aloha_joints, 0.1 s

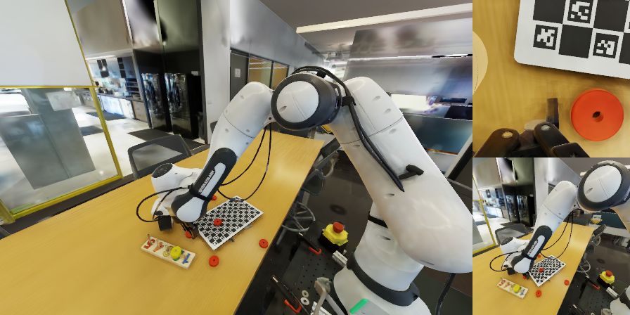R joints 11 41 12 -106 -30 139 -48, 573 211 16, 1 -20 -98, -100 -4 0, 54. Camera 108 450 609, 60 -67 -43, -74 -68 3
[0.192, 0.713, 0.214, -1.854, -0.530, 2.426, -0.833, 0.64]

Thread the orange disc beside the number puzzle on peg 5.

[0.193, 0.714, 0.214, -1.852, -0.529, 2.421, -0.833, 0.59]
